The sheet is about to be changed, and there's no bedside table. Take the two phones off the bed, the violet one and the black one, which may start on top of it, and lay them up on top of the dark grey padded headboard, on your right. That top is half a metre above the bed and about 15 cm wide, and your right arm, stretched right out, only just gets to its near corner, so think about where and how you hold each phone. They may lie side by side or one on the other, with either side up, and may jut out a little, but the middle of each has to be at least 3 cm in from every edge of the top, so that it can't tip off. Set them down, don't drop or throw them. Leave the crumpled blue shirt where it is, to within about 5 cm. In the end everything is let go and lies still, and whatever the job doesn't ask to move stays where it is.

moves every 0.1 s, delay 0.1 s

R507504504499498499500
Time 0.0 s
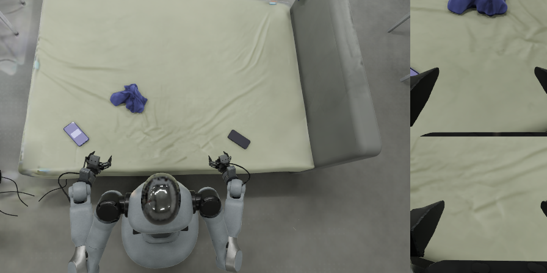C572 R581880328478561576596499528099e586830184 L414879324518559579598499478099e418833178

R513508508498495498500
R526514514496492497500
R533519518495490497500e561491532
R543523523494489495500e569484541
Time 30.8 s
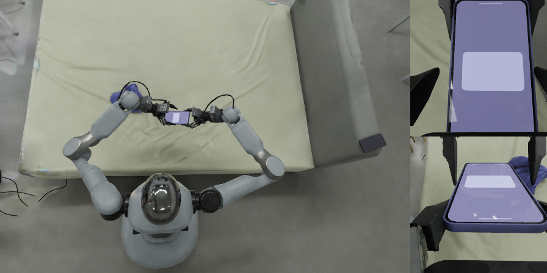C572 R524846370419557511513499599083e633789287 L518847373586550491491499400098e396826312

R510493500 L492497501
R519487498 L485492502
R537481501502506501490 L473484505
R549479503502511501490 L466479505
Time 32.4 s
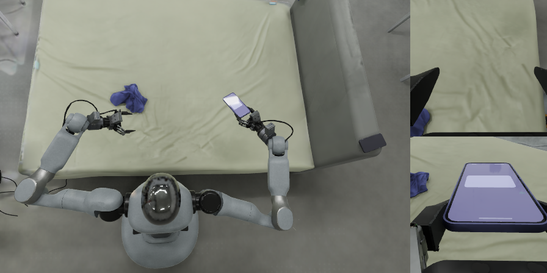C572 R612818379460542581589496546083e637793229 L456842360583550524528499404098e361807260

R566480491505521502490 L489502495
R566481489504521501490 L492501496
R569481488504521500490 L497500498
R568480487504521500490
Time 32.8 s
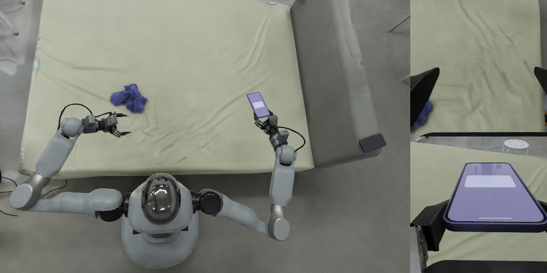C572 R638811376485537592598496517083e633797220 L453842359583550525530499405098e360803255

R569481484504521500490
R568481482504520500490
R568481480504520499490e495495489
R568481479504520499490e496492491
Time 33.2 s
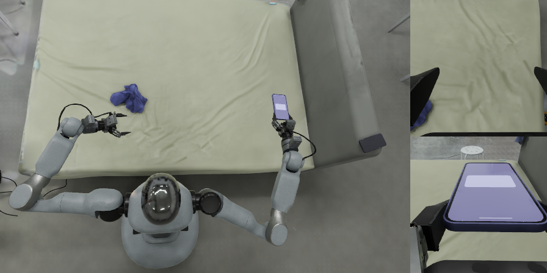C572 R666804371512532594599497488083e631799216 L453842358583550525530498405098e360803255

R568483477504520498490
R567483475504519498490
R567483474503519499490
R568482474504519499490
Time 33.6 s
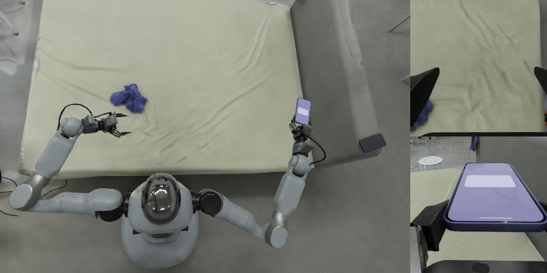C572 R693798363538528588592496462083e631797215 L453842358583550525530498405098e360803255

R567483476504519498490e504492506
R566484476503519498490e506490509
R566487475502519498490
R567489474503519499490
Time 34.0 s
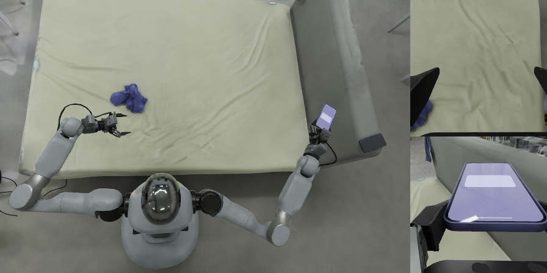C572 R719792354560523576579497439083e633796219 L453842358583550525530498405098e360803255

R568491473503519499490
R568492473503519499490
R568497472502519498490
R568501471502519498490
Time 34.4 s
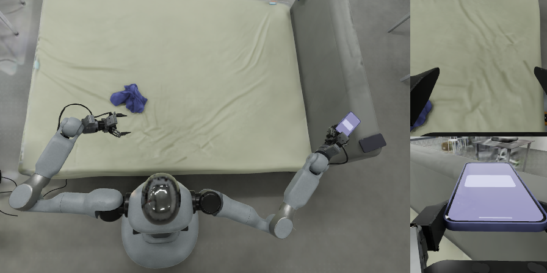C572 R746789345578519559561499420083e636794228 L453842358583550525530498405098e360803255

R565508471501518499490
R562512472500516499490
R554514474500514499490
R549514475499513499490
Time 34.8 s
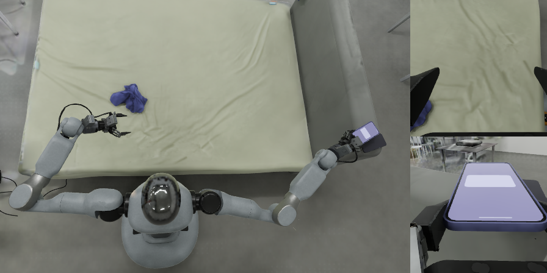C572 R770792337589517542542500409083e639792241 L453842358583550525530498405098e360803255

R539512479499511500490
R530510484499508500490
R521507488500506499490
R516505490499505499490
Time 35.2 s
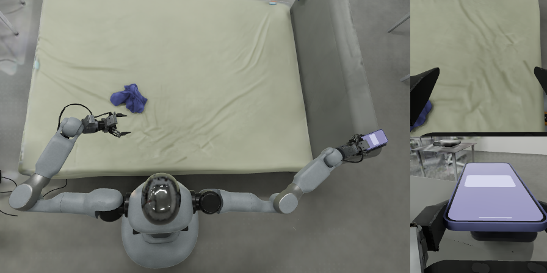C572 R782796332593518531532501405083e640790251 L453842358583550525530498405098e360803255

R510503494499503499490
R506502496
R503501497
R501500498
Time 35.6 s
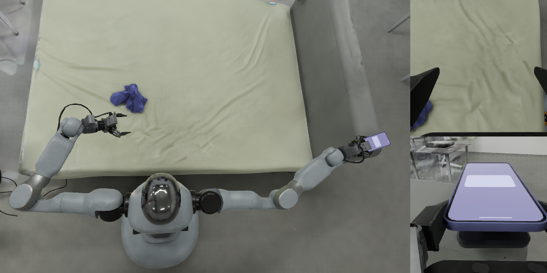C572 R785797330594517529529500404083e640789255 L453842358583550525530498405098e360803255

hold
hold
R501502501
R503504502
R503504502
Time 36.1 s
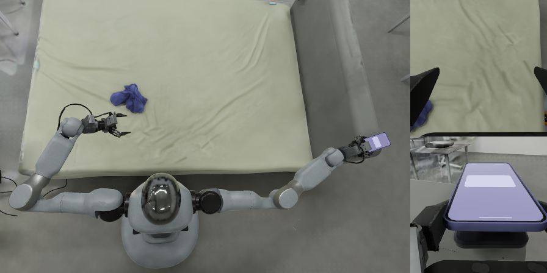C572 R786798331594517529529500404083e640789256 L453842358583550525530498405098e360803255

R504504500
R504505499
R504505500
R504505500
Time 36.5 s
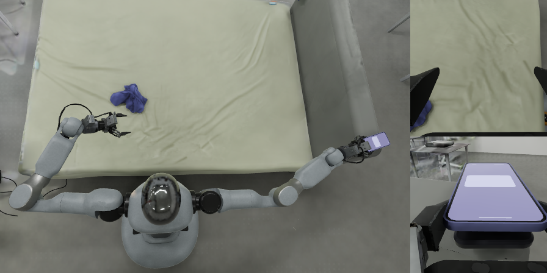C572 R787800331594517529529500404083e640789258 L453842358583550525530498405098e360803255

R504505500
R504505499
R504504499
R504504500
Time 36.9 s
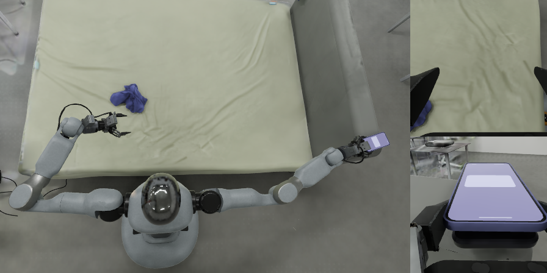C572 R788801332594517529529500404083e640789261 L453842358583550525530498405098e360803255

R503504500499500499490
R502505499
R501505498
R501505499
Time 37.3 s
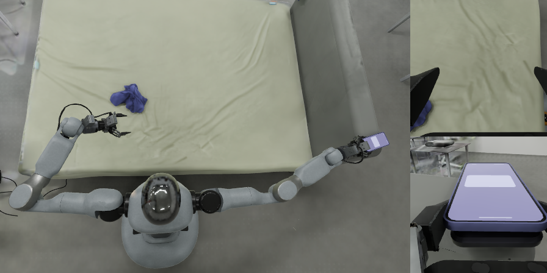C572 R789803332594517529529500404083e640789263 L453842358583550525530498405098e360803255

R501505500
R501505499
R500505499
R500507499
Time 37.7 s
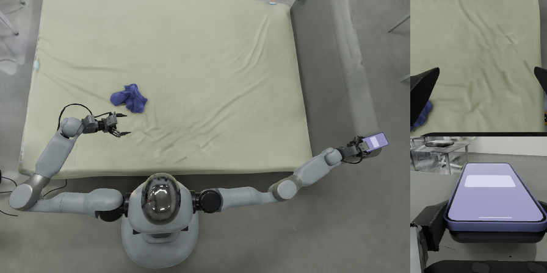C572 R789804332594516529529500404083e640789263 L453842358583550525530498405098e360803255

R500508499
R500500500500500500490
hold
hold
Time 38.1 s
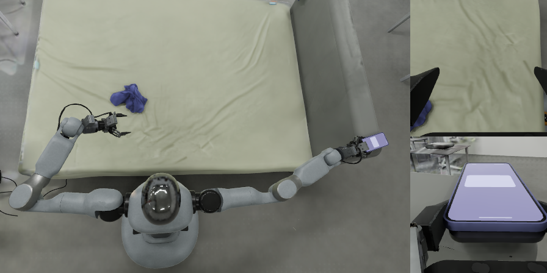C572 R789804332594515529529501404083e640789263 L453842358583550525530498405098e360803255

hold
hold
R500501500500500500517
R500501500500500500517
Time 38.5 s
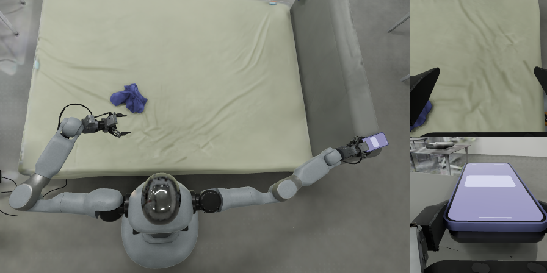C572 R789804332594515529529501404084e640789263 L453842358583550525530498405098e360803255

R500501500500500500514
R500501500500500500505
hold
hold
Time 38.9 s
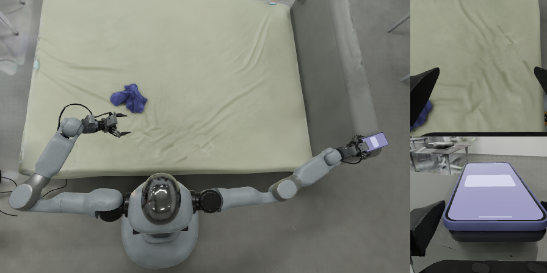C572 R789805332594516529529501404098e640789262 L453842358583550525530498405098e360803255

hold
R497499499
R493498498
R487496495
R482496496
R477495498
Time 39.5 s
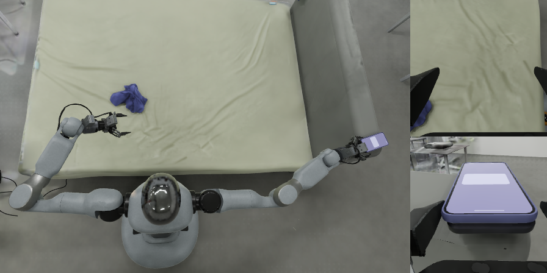C572 R785804329595515528528500404098e640789254 L453842358583550525530498405098e360803255

R475495500
R472493498
R470493496
R472493497
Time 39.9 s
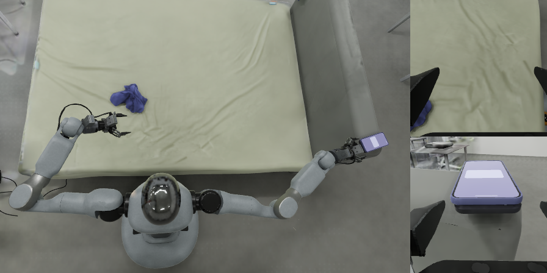C572 R775802326595516528528500404098e639790241 L453842358583550525530498405098e360803255

R476494499
R483495500
R489496499
R495497499
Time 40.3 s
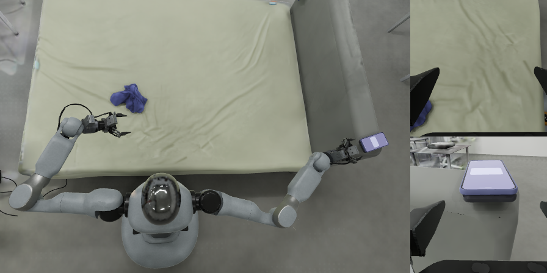C572 R768801326594516529529501404098e638791234 L453842358583550525530498405098e360803255

R499498499
R500499498
R500499498
R500499498
R500499498
hold
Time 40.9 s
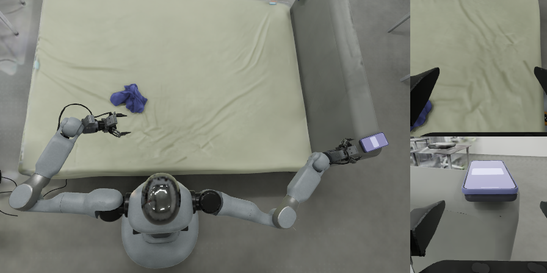C572 R768800325594516529529501404098e638791233 L453842358583550525530498405098e360803255

hold
hold
hold
hold
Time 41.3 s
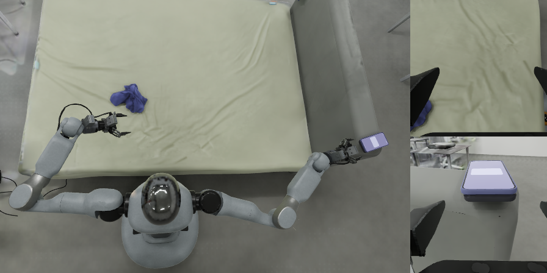C572 R768800325594516529529501404098e638791233 L453842358583550525530498405098e360803255

hold
hold
hold
hold
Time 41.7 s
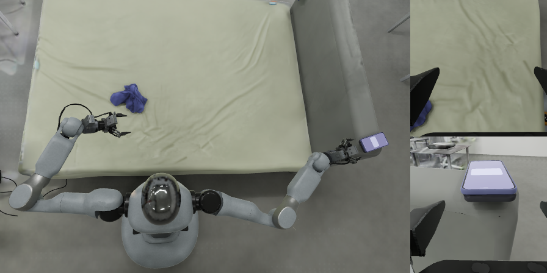C572 R768800325594516529529501404098e638791233 L453842358583550525530498405098e360803255

hold
hold
hold
hold
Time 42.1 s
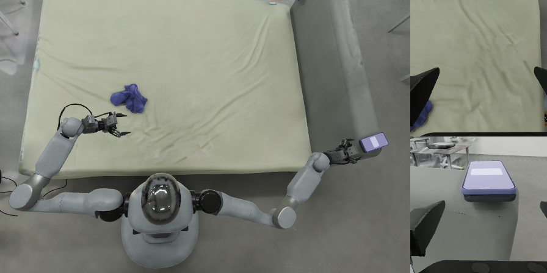C572 R768800325594516529529501404098e638791233 L453842358583550525530498405098e360803255

done
